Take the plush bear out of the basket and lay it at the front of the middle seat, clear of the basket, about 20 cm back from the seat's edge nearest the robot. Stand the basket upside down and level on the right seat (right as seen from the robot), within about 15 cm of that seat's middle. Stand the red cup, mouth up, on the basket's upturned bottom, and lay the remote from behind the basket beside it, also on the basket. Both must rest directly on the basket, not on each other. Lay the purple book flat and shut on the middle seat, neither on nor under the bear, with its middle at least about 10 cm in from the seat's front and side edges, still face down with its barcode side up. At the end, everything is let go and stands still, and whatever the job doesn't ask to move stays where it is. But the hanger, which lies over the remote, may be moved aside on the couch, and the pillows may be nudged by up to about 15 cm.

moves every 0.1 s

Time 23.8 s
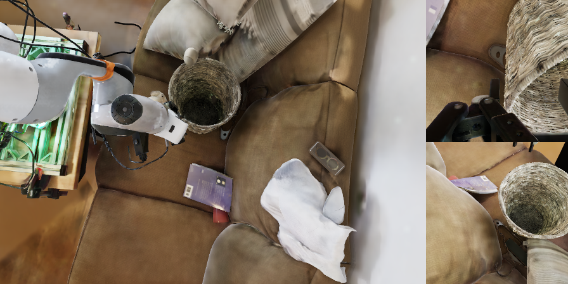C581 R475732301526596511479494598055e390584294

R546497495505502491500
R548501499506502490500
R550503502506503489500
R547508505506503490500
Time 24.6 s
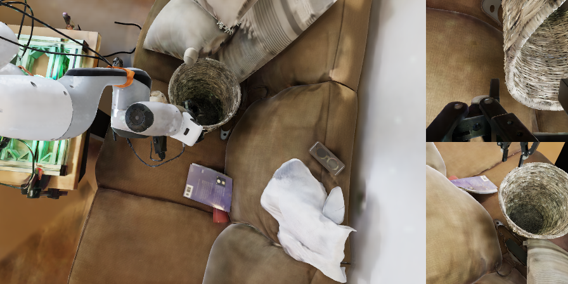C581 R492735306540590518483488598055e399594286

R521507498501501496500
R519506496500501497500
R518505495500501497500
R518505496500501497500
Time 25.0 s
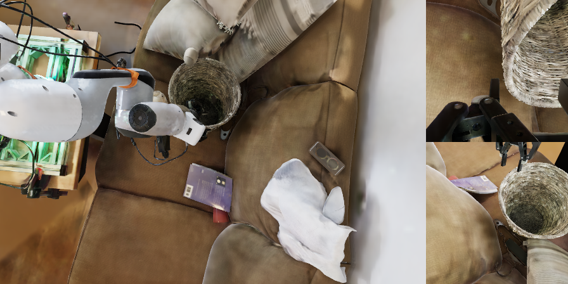C581 R494736307542589519483487598055e402597285

R519506498500501497500
R518506497500501497500
R515505496
R513503495
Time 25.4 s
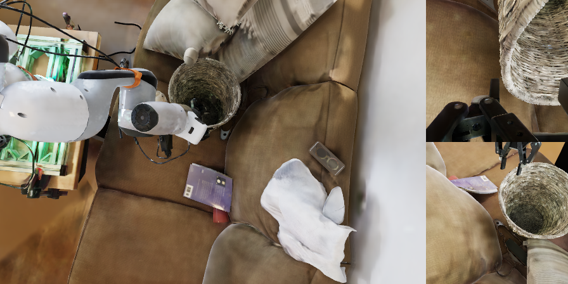C581 R496738308544588520483486598055e403598285

R511502493
R510501493
R510501493
R509501494
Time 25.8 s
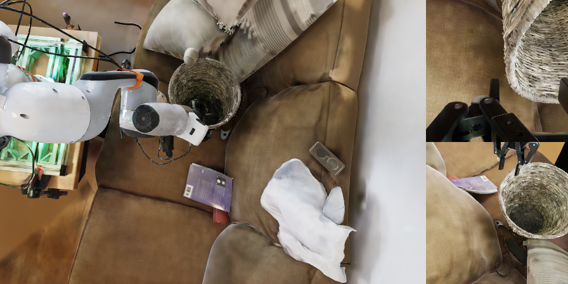C581 R498738307545587519484487598055e404599285

R506501497
R503501499
hold
hold
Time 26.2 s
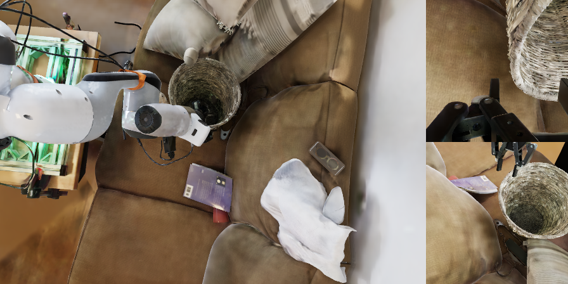C581 R499738307545587519484487598055e405600285

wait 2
R498508500
R498517500
R497530500
R497540501
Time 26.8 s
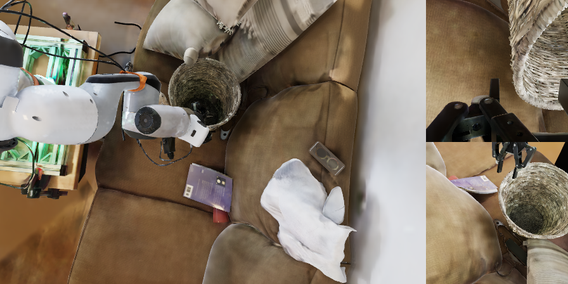C581 R498743306545588518484488598055e407603285

R499539501
R500535501
R502526501
R502518500
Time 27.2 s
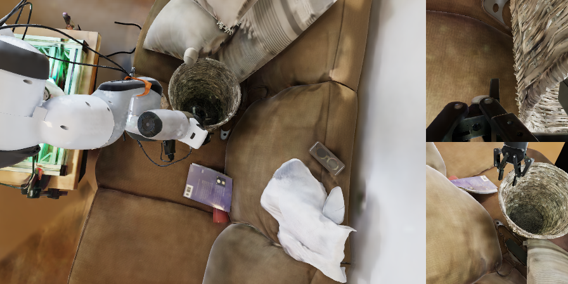C581 R497753306545587519484487598055e412610284

R503510500500500500460
R502504500500500500460
R502501500500500500460
R501500501500500500460
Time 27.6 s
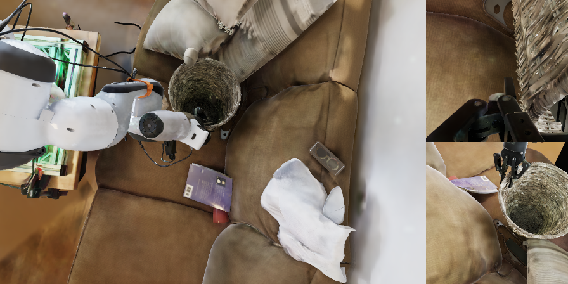C581 R498754306545587519484487598027e413612283

R500500501500500500468
R500500501500500500478
R500500501500500500487
R499500501500500500488
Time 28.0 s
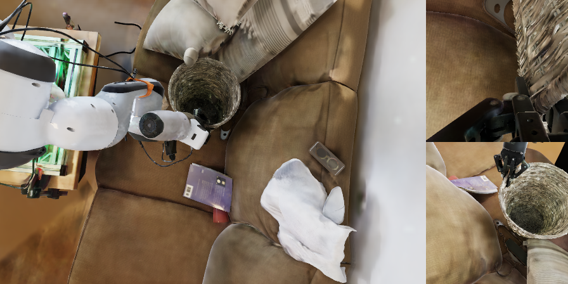C581 R498754306545587519484487598013e413612283

R499500501500500500488
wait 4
R498494497
R498488494
R496478489
R495468484
R493462481
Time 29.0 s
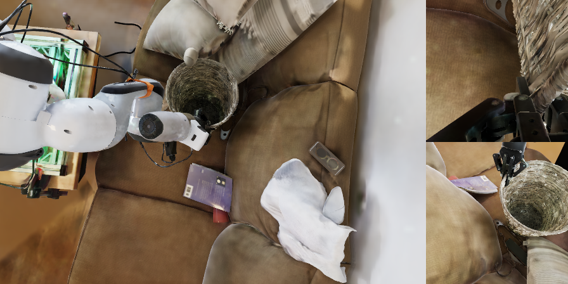C581 R498752305546587519485487598011e412611282

R491460480500499501490
R490463485500499501490
R490467491500499501490
R491475497
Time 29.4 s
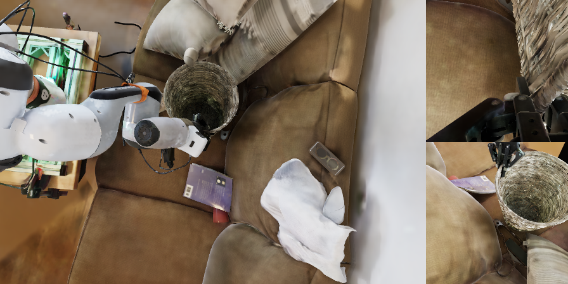C581 R498746299546587519484487598011e406607279

R492480501
R493483502
R494484501
R495484500
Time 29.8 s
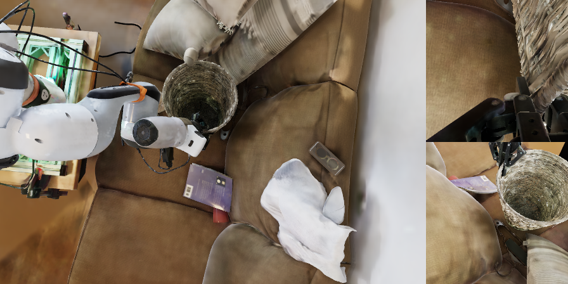C581 R497745300546587519484487598011e405605279

R496484499
R496486498
R496489498
R497494500
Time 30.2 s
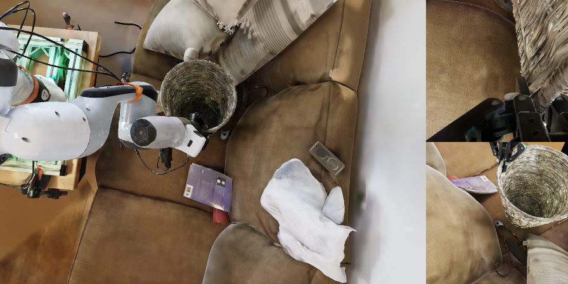C581 R496741299545587519483488598011e403603279

R499498501
R501501502
R503502502
R503502501
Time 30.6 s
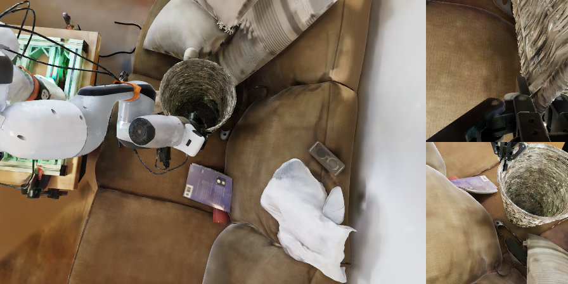C581 R495741299545587519484487598011e402601280

R503502500
R503502500
R499500497499505501490
R496498493498509502490
R489494488496517503490
R484488483495522503490
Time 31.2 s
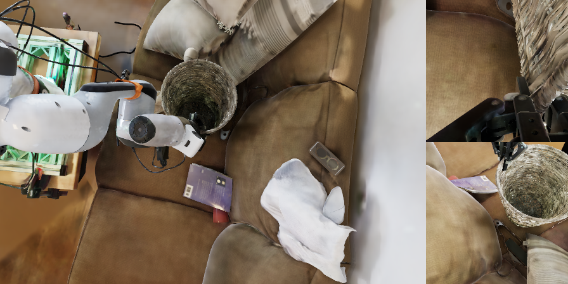C581 R494742298544589514494487599011e404600285

R480482481493525503490
R477478481493527504490
R477477481493527505490
R477476482493527505490
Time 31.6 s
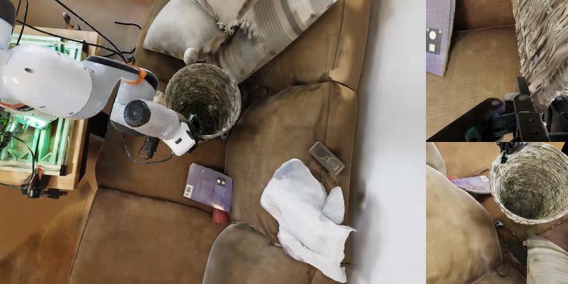C581 R489739293541591498521493598011e406593302

R477478484494527505490
R477480486495526506490
R478482488496526507490
R480483489497525508490
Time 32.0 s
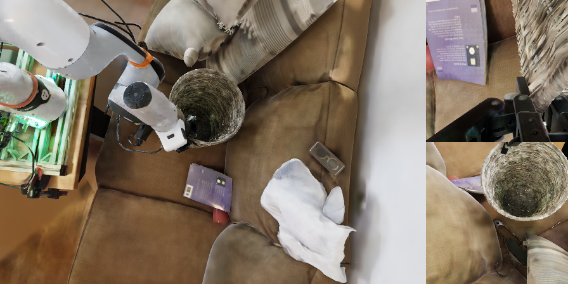C581 R483735289531593483547500588011e405589322

R482483489497525508490
R485483488497526508490
R489484486497526507490
R493486483496525507490
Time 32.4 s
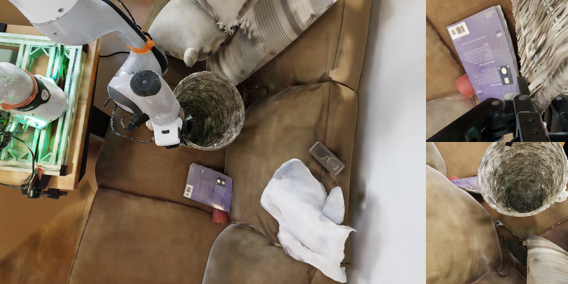C581 R476731288516596477569506572011e401588340

R497487479496524507490
R501486477496523507490
R503485477497523507490
R504484477497522507490
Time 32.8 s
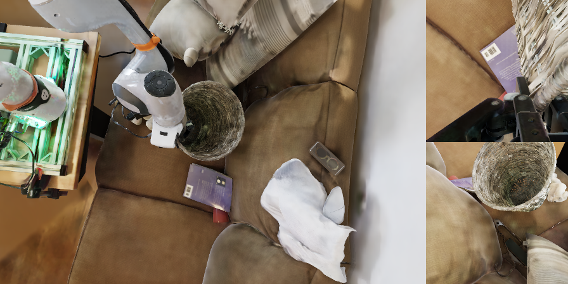C581 R471730285499597476586513550011e400590349

R505484478498522507490
R505484478499522507490
R504484478500521507490
R503484477501521507490
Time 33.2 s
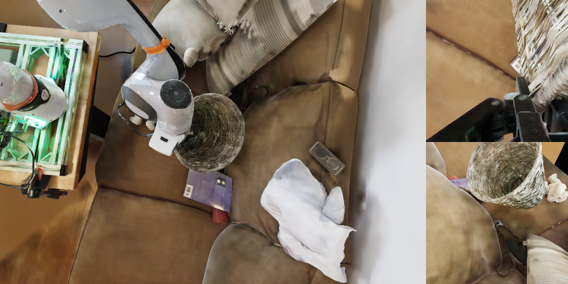C581 R467728282484597480594521526011e403593350

R502485476502521507490
R501486476503521507490
R500487476504521506490
R499488477505521506490
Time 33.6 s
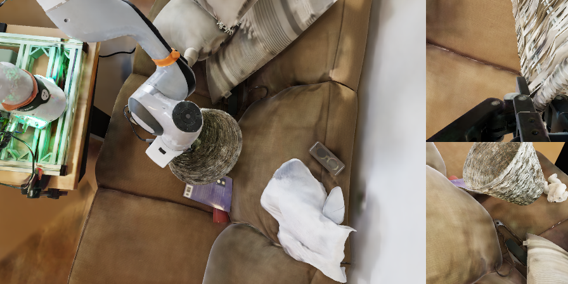C581 R462726277472595490596529502011e407595347

R498490479506521505490
R497492480507521505490
R496495482508521504490
R495498483509522503490
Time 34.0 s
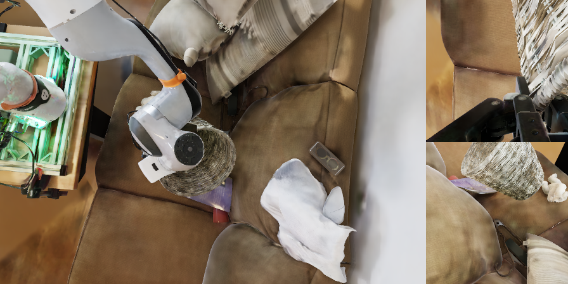C581 R455725272463593505591537480011e411597341

R493501484510522502490
R491502484511522501490
R489504484511521501490
R487505485512521500490
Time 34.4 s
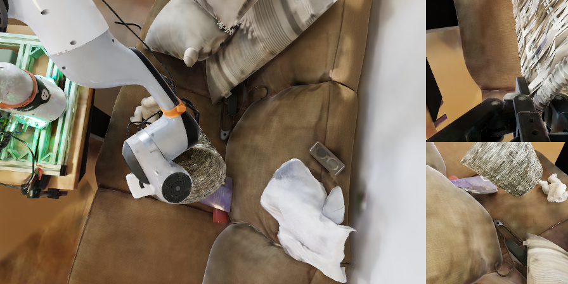C581 R447726267463590523581544461011e414598332

R485506485512521500490
R483508486513522499490
R480510485513522498490
R478513485514522498490
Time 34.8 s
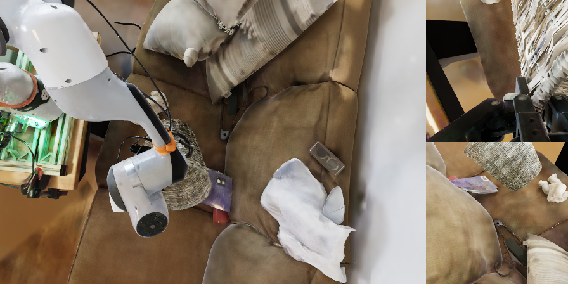C581 R437729264468585543568552448011e417600322

R476518485514520497490
R475523486514518496490
R481522488511513495490
R483525484512510494490
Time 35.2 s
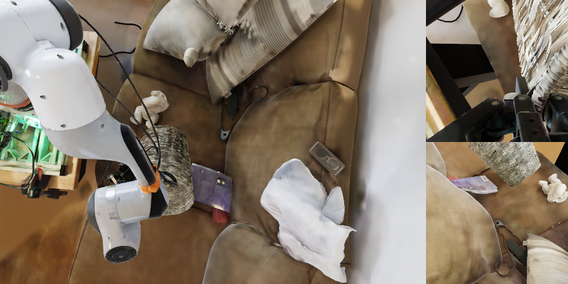C581 R427735261478578558555559441011e419605309

R486528480514508494490
R491525480513506494490
R496528470514503493490
R499529463515500492490
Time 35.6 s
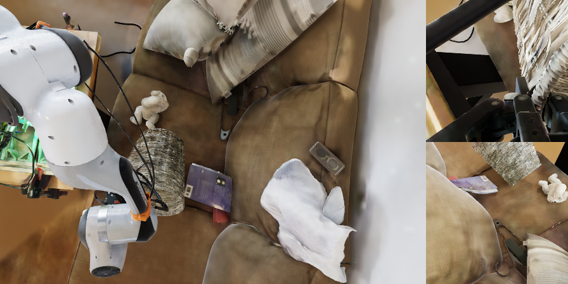C581 R421742256485571569550566443011e420613297

R503527463515498492490
R504529460516497491490
R503530462517497492490
R502529465516496492490
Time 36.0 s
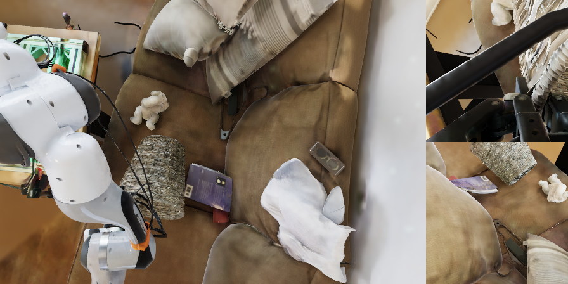C581 R420749246488562578551571451011e419626281

R501524473514496493490
R500521478512495493490
R501518483511495493490
R501516485510495493490
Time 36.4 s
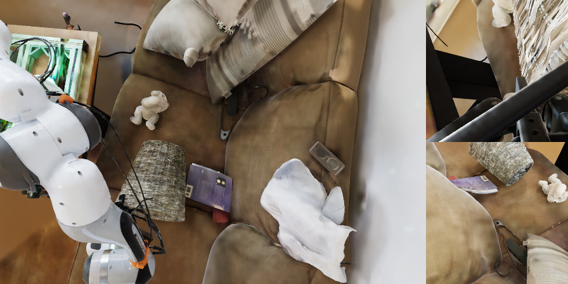C581 R420754240490554583552574458011e415637271

R501515487509495494490
R500514489508495494490
R500512492507496495490
R499511494507496495490
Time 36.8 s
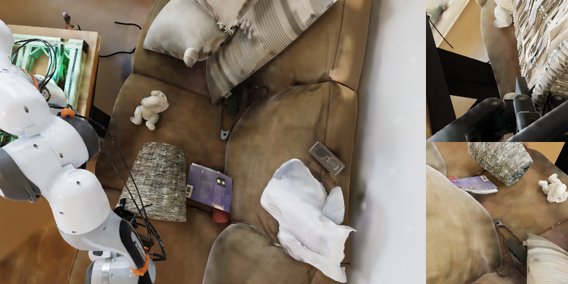C581 R420756237490550586553575462011e412644266

R499511494506497495490
R499511494507497495490
R499510495506497496490
R499510497505497496540
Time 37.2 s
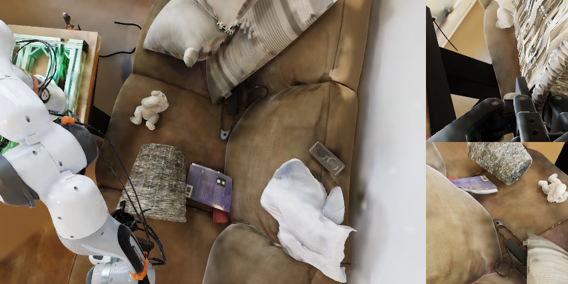C581 R420757235490547587554576465011e410648263

R499511499504497496540
R500511501503497496540
R499512502502497497534
R498514504502497497524
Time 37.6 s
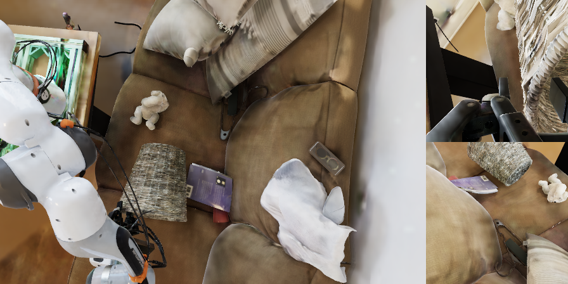C581 R421756234491546588555576466045e408649262

R496513504502497497514
R496510503502498498500
R497506501
hold
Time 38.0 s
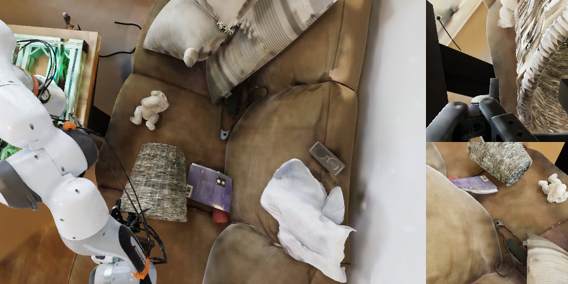C581 R419760235489545589557576469055e408653261

R501498498
R502496498
R502497499
R501498501
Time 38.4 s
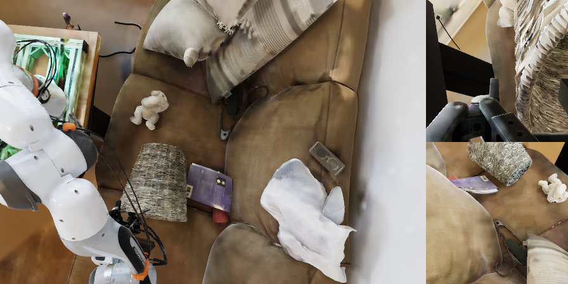C581 R420760234489545589558575469055e408653261

R500498501
R500498502
R500498502
R500498502
R500498502
R500498502
R500498502
R500498501
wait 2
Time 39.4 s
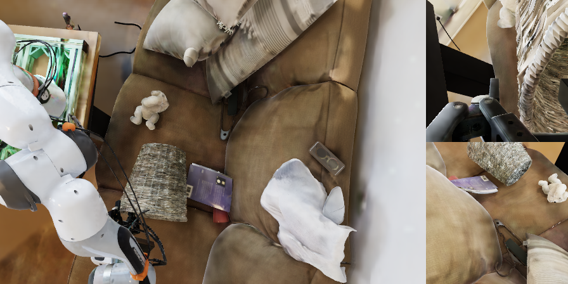C581 R420759234490545589558575469055e408653261

hold
hold
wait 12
R502498489
R504494478
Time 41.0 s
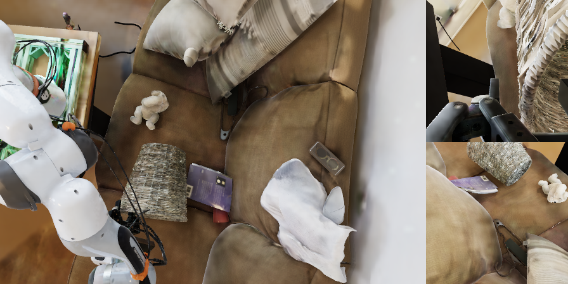C581 R420759234490545589557576468055e407652261

R506488465
R506484456501498499500
R503487460502497499500
R495478469501490499500
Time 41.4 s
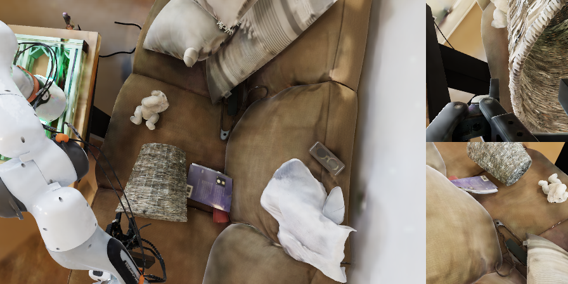C581 R422752223491547588558574466055e401655256

R488469479500483500500
R484456489499476500500
R484446495498472499500
R487445503498470498533
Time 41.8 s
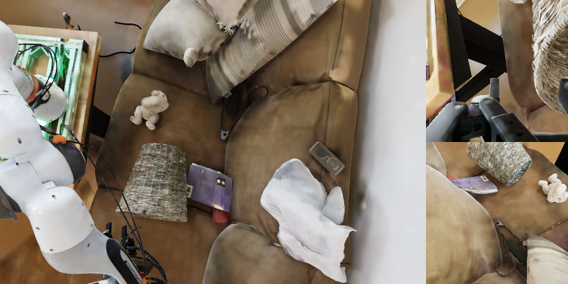C581 R418741217474551582564573475056e402652257

R490447510498471497533
R496463522499471497531
R500479531498472497521
R504493539498472497511e537450555
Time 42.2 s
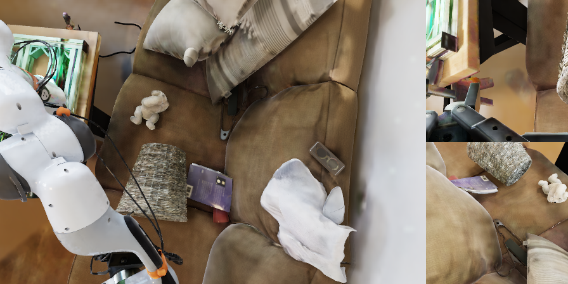C581 R419731220453555569570571492088e413638268

R506501543498473497500e532454557
R507504544499473497500
R509504544499473496500
R509503541498473496500
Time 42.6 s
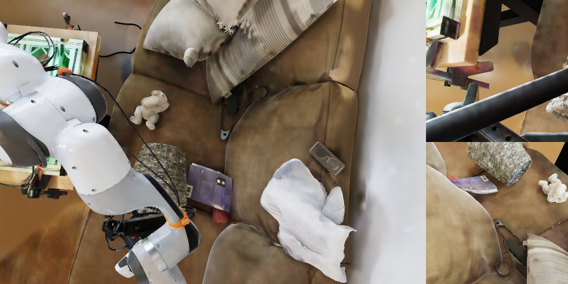C581 R424733232436557551571570509088e422629284

R509502539498473496500
R510501538498473496500
R511501537498473496500
R511501536498473496500
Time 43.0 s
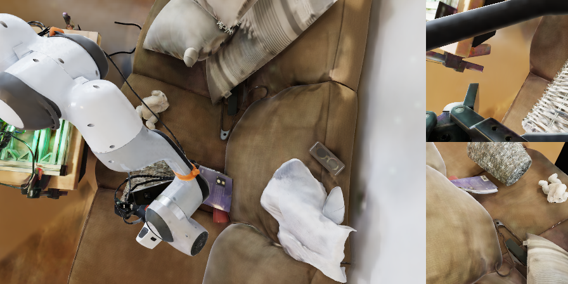C581 R428736244426560530567570526088e426621301

R511501534498473496500
R512501533497473495500
R513501532497473495500e489469539
R513500531497474496500e488470536
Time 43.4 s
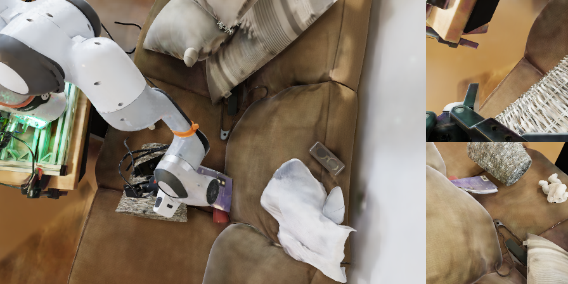C581 R433739255423563505559569542088e425614315

R514500531497474496500
R515500529496475496500
R516500529496475496500
R517500529495475496500
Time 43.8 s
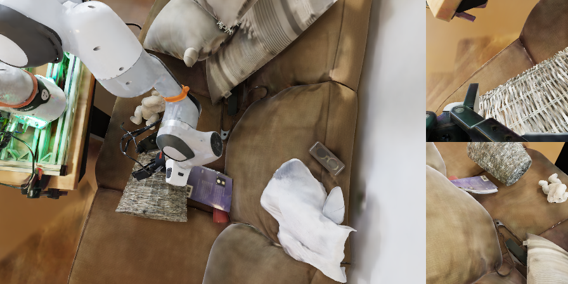C581 R438741267426565482548569555088e422609327

R517500528495475496500
R517502527495475496500
R518505526495475496500
R517513522495475496500
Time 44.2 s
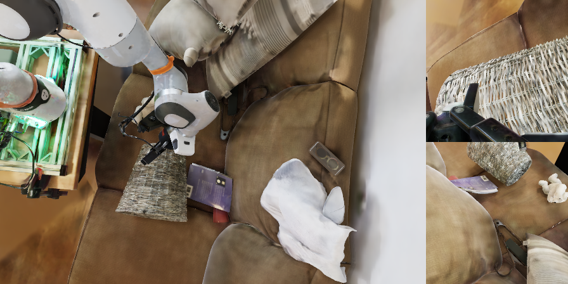C581 R443744277437566460533570563088e419606338

R517520519495476496500
R515529513495477497500
R513533507495480497500
R512534500495483498500
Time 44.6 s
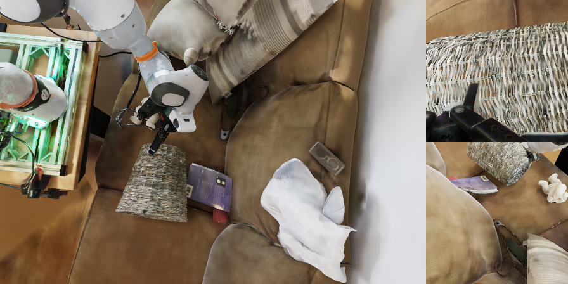C581 R446753286451567445520570568088e418608346

R512531495494486498500
R512526492495489499500
R512521491495491499500e509523509
R512516490495493499500
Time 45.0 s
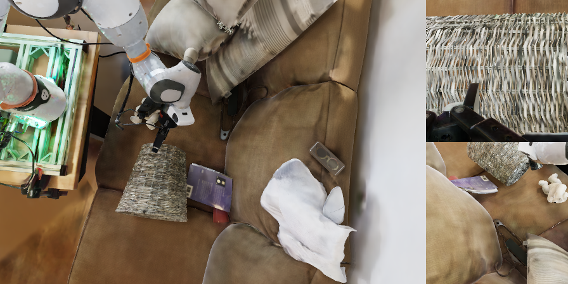C581 R446761288459566437512572569088e419614351

R513513490496494499500
R513509489496496499500
R513508489496497498500
R514508490496497498500
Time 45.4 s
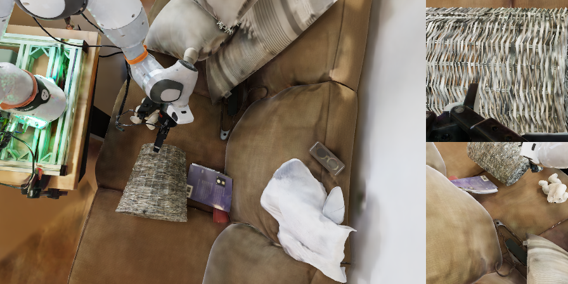C581 R446764288462566435509572569088e420616352

R514508490496496498500
R514509490496496499500
R513507490496497499500
R512504489496498499500
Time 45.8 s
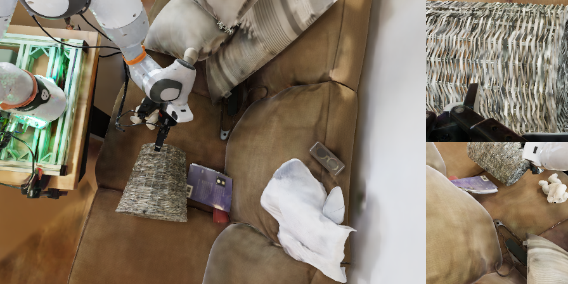C581 R447766289465566434507572569088e420618354

R513502488496499499500
R513500488496500499500
R513500487496500499500
R513500487496500499500
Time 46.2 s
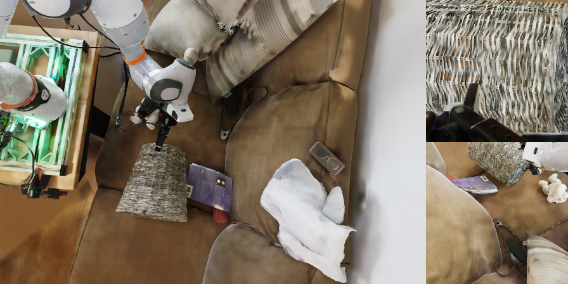C581 R447767289465566433507573568088e421619354

R511500488496500500500
R507499490497500500500
R503499494
R501498497
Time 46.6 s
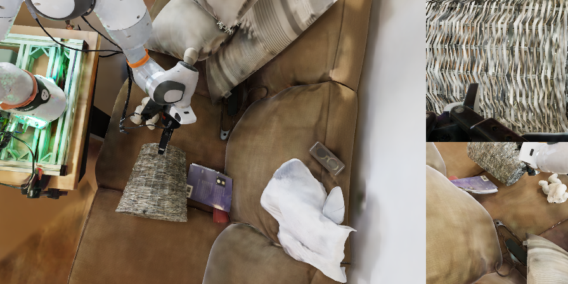C581 R450767286466565432507574566088e421621354

R499498500
R499498501
R499499501
R499499501
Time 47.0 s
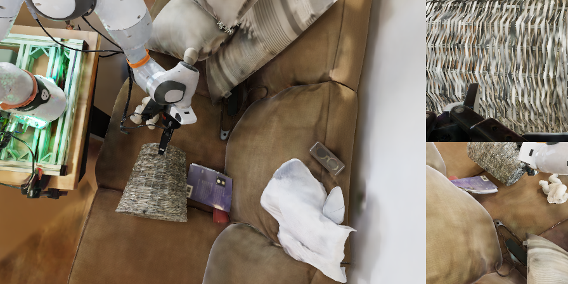C581 R450767286466564431507575566088e422621354

R499499501
R499499501
R499499501
R499499501
